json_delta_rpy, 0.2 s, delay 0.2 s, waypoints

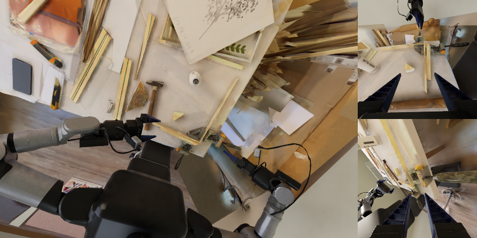R 217 -327 100, 0 72 -70, -39 -64 -66, 37. L 204 51 100, 14 -90 -40, -99 -9 -14, 94. Camera 571 96 769, -38 -17 -91, 39 -92 1

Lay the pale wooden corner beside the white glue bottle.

{"right": {"position": {"x": 42.2, "y": 51.8, "z": 13.1}, "rotation": {"roll": -23.0, "pitch": -4.3, "yaw": 12.5}}, "left": {"position": {"x": -12.4, "y": 117.4, "z": 0.4}, "rotation": {"roll": 9.5, "pitch": 2.4, "yaw": -3.3}}}
